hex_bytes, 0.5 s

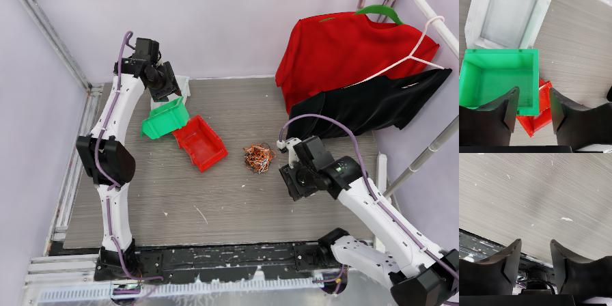R 192 771 295, -20 91 36, 87 0 49, 44. L -206 727 623, 14 83 55, 92 -31 24, 44. Camera 902, -1 88 48, 100 1 0

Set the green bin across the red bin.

7F98017F78057FA8007EE78F7F6A5080C7768168F9
